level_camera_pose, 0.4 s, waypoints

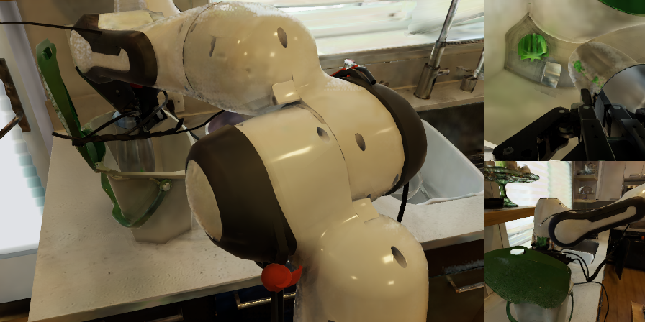R -203 544 740, -14 99 9, -69 -16 71, 7. Camera 770, 1 64 76, 100 -1 0
R449636435486599509431484571007

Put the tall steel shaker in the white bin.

R449645439485599508431484571000
